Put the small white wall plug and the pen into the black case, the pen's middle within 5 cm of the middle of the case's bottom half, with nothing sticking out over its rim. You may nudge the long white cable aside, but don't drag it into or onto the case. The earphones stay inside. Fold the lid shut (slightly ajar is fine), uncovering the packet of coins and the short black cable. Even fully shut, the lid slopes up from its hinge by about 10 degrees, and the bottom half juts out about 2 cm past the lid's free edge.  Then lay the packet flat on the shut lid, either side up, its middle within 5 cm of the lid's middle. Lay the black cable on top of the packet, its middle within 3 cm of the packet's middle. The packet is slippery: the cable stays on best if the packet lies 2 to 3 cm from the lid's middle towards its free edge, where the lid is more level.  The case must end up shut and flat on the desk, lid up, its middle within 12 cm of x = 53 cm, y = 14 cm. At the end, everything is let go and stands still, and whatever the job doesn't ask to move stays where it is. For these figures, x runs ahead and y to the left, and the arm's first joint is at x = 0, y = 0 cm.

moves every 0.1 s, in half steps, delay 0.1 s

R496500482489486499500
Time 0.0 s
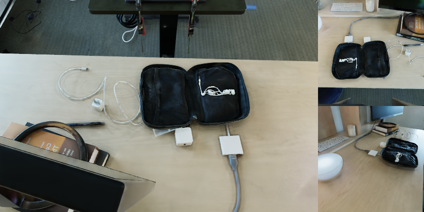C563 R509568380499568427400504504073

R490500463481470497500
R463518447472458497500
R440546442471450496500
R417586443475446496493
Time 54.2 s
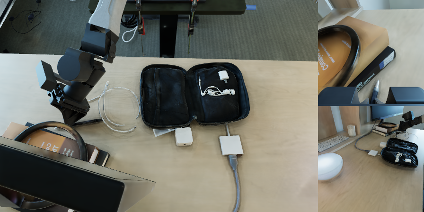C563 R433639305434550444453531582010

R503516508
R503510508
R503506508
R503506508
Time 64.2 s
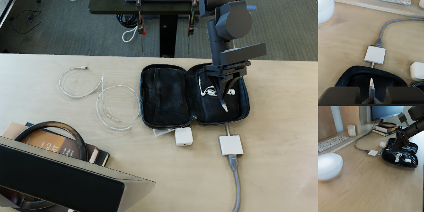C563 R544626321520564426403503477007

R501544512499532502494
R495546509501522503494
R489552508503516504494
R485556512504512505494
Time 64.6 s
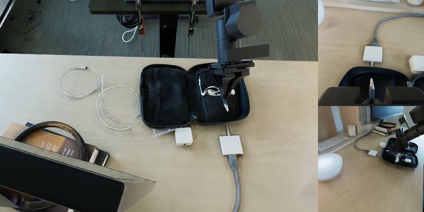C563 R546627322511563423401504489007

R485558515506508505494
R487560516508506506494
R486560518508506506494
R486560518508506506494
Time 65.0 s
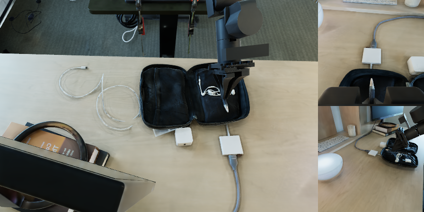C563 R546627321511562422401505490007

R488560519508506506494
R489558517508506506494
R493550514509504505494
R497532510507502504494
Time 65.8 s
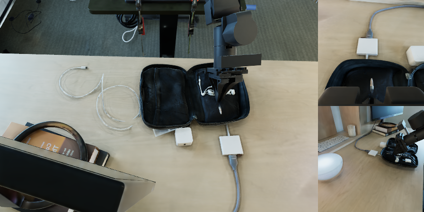C563 R544634323506565424400502494007

R500498500500498500522
R500498500500498500522
R500498500500498500519
hold
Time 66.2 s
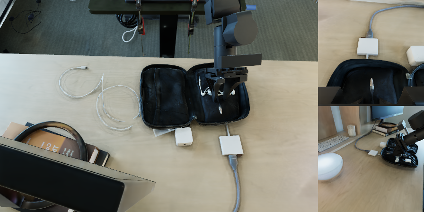C563 R544634323506565424400502494029

hold
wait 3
R500460504
R498420508
R489380512498500499500
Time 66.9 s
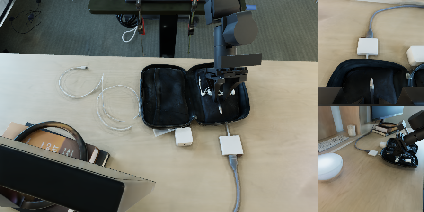C563 R544635324506565424400502494027

R480338512493500496500
R432350523493504496500
R386392542499508497500
R338450564512514502505
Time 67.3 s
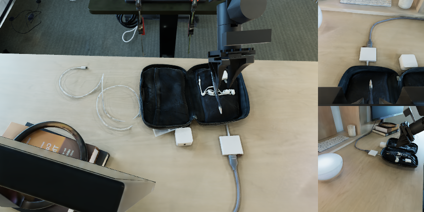C563 R541617326507563423400503494027

R318492576522516505505
R328500584525514504506
R345488581521510502500
R362494561515508501500
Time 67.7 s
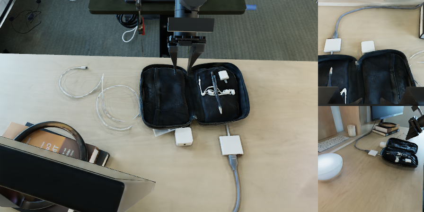C563 R511618337496571430400501507032

R373506544511506501500
R404528524509502500500
R434546510507500499500
R464552504508496497500
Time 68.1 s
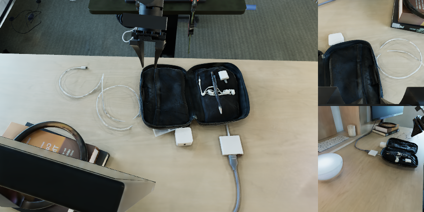C563 R490619342490574434401500515032

R480554499508496497500
R489526492
R488502485
R487488482493498501500
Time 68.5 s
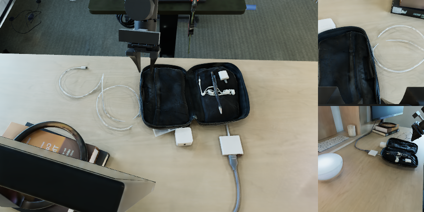C563 R488628345492579439401501514032

R487486482493498501500
R487486482493498501500
R487486482493498501500
R487486482493500501500
R491488482493500501500
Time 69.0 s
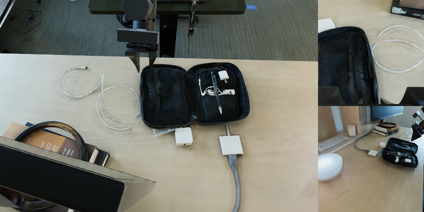C563 R487628345492579439401501514032

R497492485
R501498494
hold
R501504503
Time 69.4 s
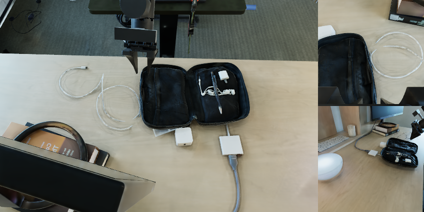C563 R487626342492576436401501514032

R501504503
R501504503
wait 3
R499512493
R498522483497500501500
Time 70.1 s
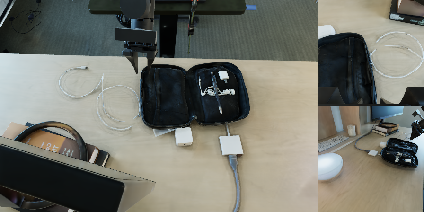C563 R487627342492577436401501514032

R499534481
R499536481
R500528487499500502500
R501522489
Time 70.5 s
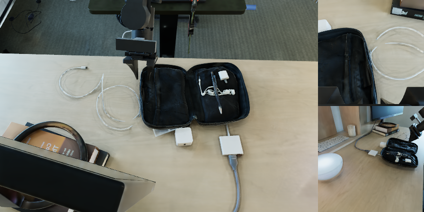C563 R486633341492577437401501514032

R501506489
R501498489
R501494489
R502494492
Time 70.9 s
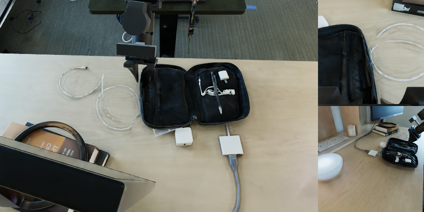C563 R486636341492577437401501514032

R503496495
R503496495
R500496496
R497496496
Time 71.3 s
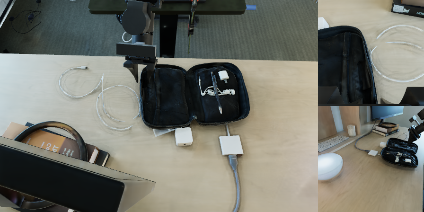C563 R486635340492577437401501514032

R496498498
R498498499
hold
R500500500501502498495
R500500500501500498495
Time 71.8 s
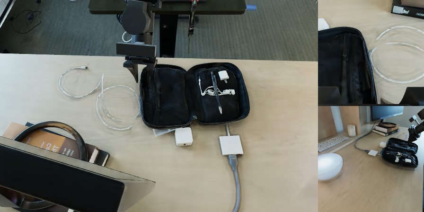C563 R486635340492577436401501514032

R500500500503500499495
R501502503503500499490
R502504505503500499490
R502508510504500500490
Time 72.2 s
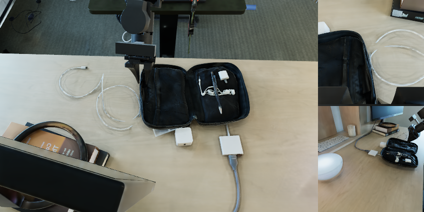C563 R486634339492576435401501514016

R502508510504500500494
R502508510505500498493
R502508510504500497495
R503508508504500497495
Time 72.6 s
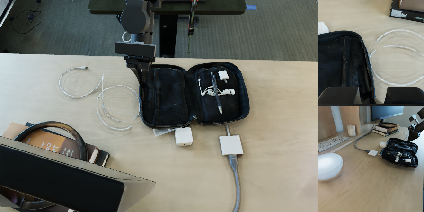C563 R486634339491576435401500514008

R504508509504500497495
R504508509504500497505
R504506509
R504508509
R504508509
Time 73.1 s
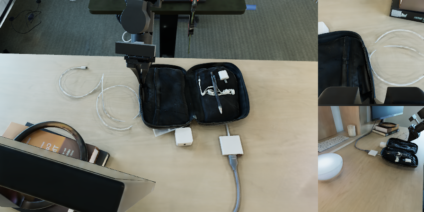C563 R486634339491576435401500514007

R503506508
R503506506
R503506506
R504504505
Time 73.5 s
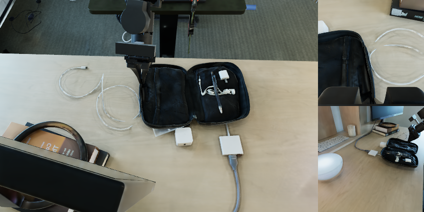C563 R486634339491576436401500514007

R503504504
R503504504
R503504504
R504504502
R504504502
R503504504
R501502503
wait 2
R513470498499498506500
R522440496497496514500
R519418499496498521500
R519400503498498526500
R514374498493500530500
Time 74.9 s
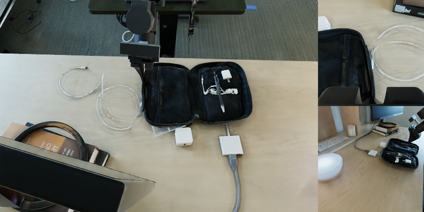C563 R489633341490579439401498513007

R507360495489502535500
R507348490486504540500
R514342487483504541500
R524342485482504543500
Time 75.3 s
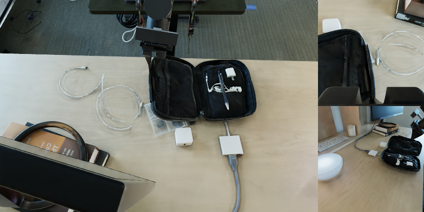C563 R494623344483579441401488512007

R532342483480504542500
R541344483479504541500
R549348485478504538500
R555372486481506537500
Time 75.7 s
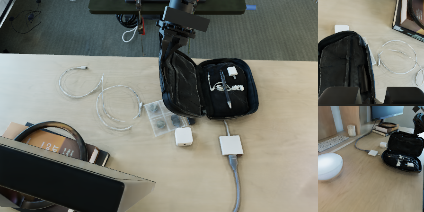C563 R503612344472575440404472510007

R560394489483506536500
R566404490482508534500
R571410490482508531500
R575424490482508531500
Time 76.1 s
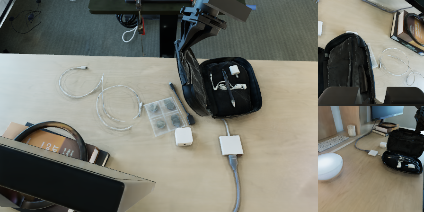C563 R515603345462569438410458508007

R576440492483510532500
R576456492484510530500
R581468493483510527500
R583484492484508526500
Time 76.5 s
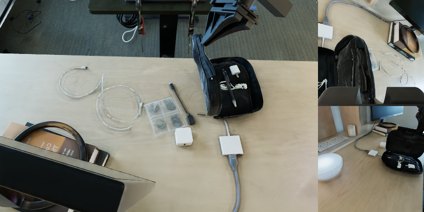C563 R529598345452560436418444509007

R588496492483506523500
R586512491484506521500
R585528493485504519500
R581544493486504518500
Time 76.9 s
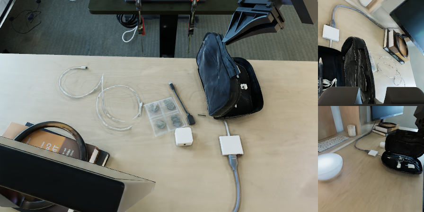C563 R543598346443549434429431511007

R574558492489504517500
R564570490492504516500
R548572491493504517500
R527550492490506519500
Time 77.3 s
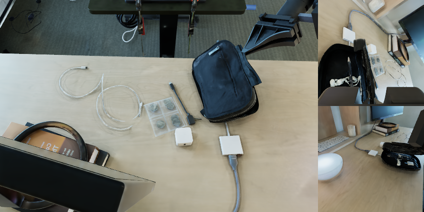C563 R558610347441543432435424509007

R523522490485506519500
R512492477480508512500
R502484470479508505500
R500476470479506501500
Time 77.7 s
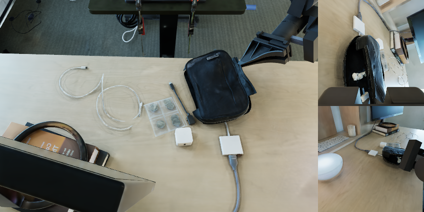C563 R560622348435538434444417507007

R504472475481504497500
R506470476481504497500
R506470476481504497500
R506470476481504497500
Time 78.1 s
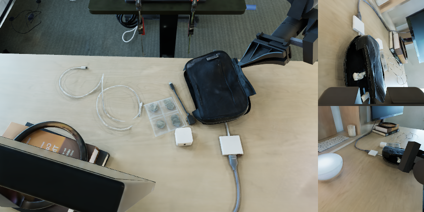C563 R560622347434537434445417508007

R506470476482504495500
R505470478484502496500
R503474481486502497500
R500480487489502499500
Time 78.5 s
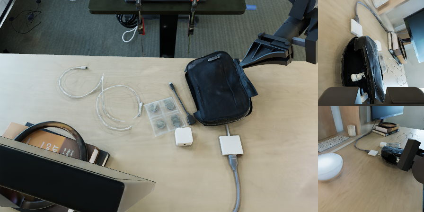C563 R560621346434535434445417511007

R502484488490502497500
R504486488491502495500
R505492491493500496500
R505496496
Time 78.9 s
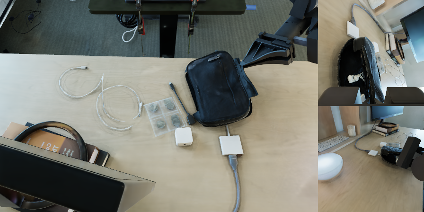C563 R560619345433533433445418514007

R504498497
hold
hold
R497500505
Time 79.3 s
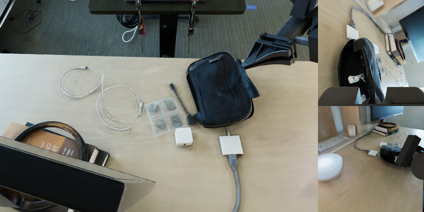C563 R561619344434533432443419516007

R497498505
R497494505
R499492506
R499492506
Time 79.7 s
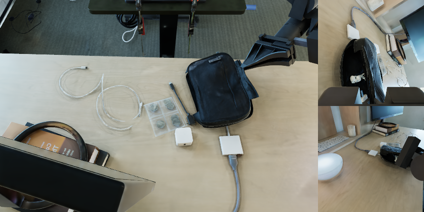C563 R561620344434532432443419516007

R500490504
R500490504
R500490504
R500490504
R499490502
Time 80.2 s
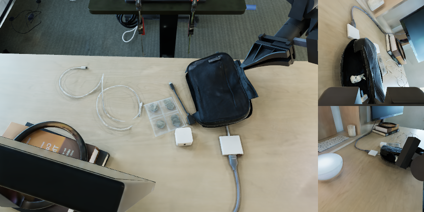C563 R560620344434533432444419516007

R499492502
hold
hold
hold
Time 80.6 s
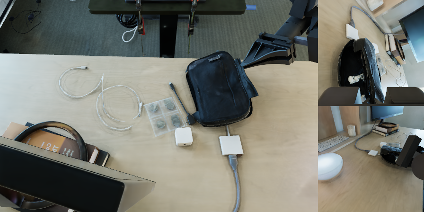C563 R560619344434533432444419516007

hold
R500500500500500500519
R500500500500500500519
R501500498500500500512
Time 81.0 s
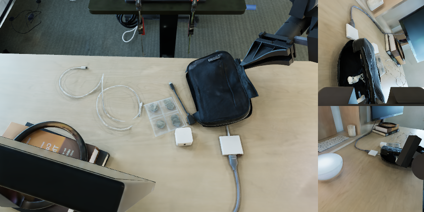C563 R560619344434533433444419516020

hold
hold
hold
hold
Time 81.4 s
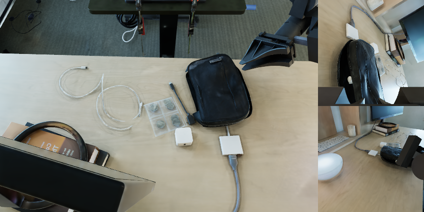C563 R560619344434533433444418515025

hold
R504496513502502501500
R508492527504504502500
R534472522496500491500
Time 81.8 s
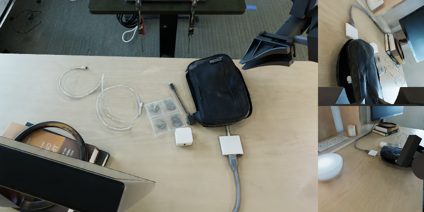C563 R560617345433533433445418515025

R561460516488494480500
R557466512492486473500
R542462506496482469500
R517460489499476459500
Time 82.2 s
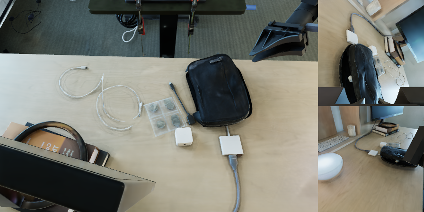C563 R566611348437534430440422516025

R510468469501468451500
R493476453506456437500
R481478441509448430500
R454474428509442423500
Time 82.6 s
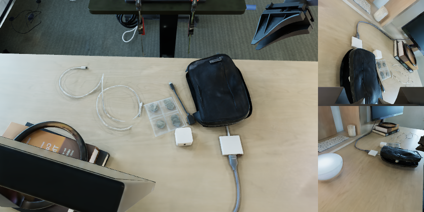C563 R562603348455548425423436506025

R440466421503438420500
R417512418505444430508
R406558417507448443508
R411594424512450452512
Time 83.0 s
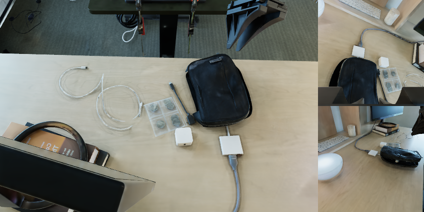C563 R542597337486560421406467491030

R417610438513450457506
R422616439512454459510
R416620440514458460506
R420608429506468467509
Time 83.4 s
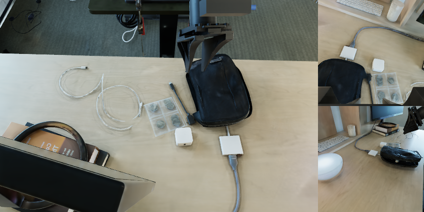C563 R519607327508565424403488479042

R424590422499476472505
R462586435498482483500
R493594449499484488500
R516592470502484492500
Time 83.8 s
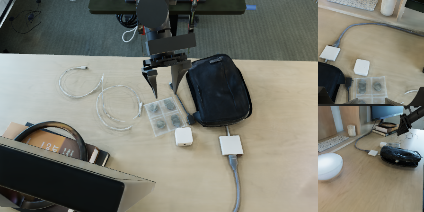C563 R503617316518563425403498475048

R522586480504486493500
R519566485501488494500
R516548486498490495500
R515538488497490496500
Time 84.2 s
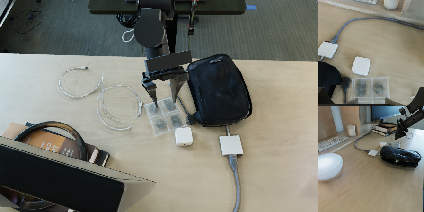C563 R504624314521565427404501473048

R514538487497490496500
R513540489497492496500
R513542489499492497500
R511542497501492498500
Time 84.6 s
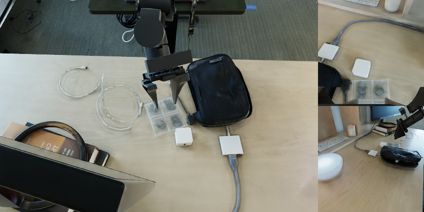C563 R504624313523563426404501472048

R509532500503494499500
R506514501
R504498497
R502494496
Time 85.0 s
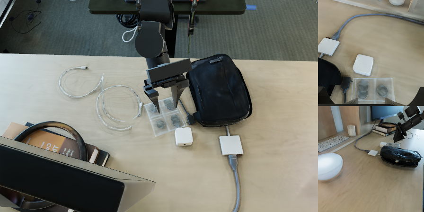C563 R505630313525564428405502469048

R501496498
hold
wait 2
R506510489
R509524478503500499500
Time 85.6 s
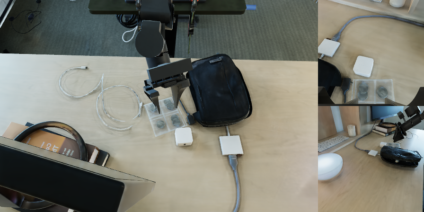C563 R505629312525564427405502468048

R517540464
R519560463507500499500
R518568474510502498500
R515566481513502498500
